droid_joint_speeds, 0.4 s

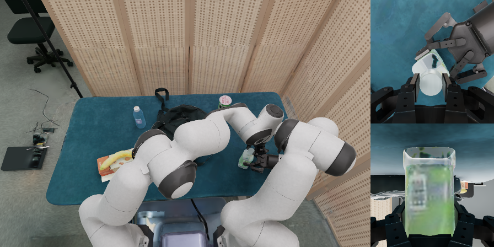R joints -30 34 -14 -130 64 90 -34, 385 -339 72, 27 93 -25, -96 27 0, 53. L joints -51 35 -8 -87 7 122 -54, 386 -343 173, 2 0 -100, -78 -62 -1, 29. Camera -106 -11 1138, 56 0 -83, 0 -100 0

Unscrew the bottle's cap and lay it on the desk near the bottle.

[0.00, 0.00, 0.00, 0.00, 0.00, 0.00, 0.00, 0.84, -0.21, -0.02, 0.27, 0.00, -0.19, 0.00, -1.46, 1.00]
